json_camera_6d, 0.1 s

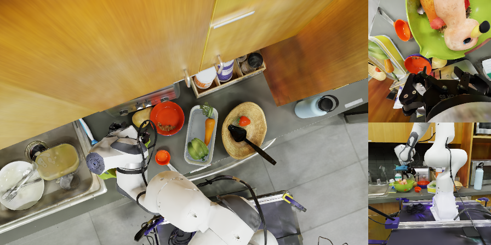R -188 18 1336, 23 -32 92, -94 -31 13, 87. Camera 1446, 0 -4 -100
{"arm": {"position": [-0.188, 0.018, 1.336], "rotation": [-0.240, 0.897, 0.371, -0.942, -0.308, 0.134], "gripper": 0.087}}

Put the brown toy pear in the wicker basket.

{"arm": {"position": [-0.203, 0.013, 1.357], "rotation": [-0.255, 0.893, 0.370, -0.940, -0.319, 0.123], "gripper": 0.087}}
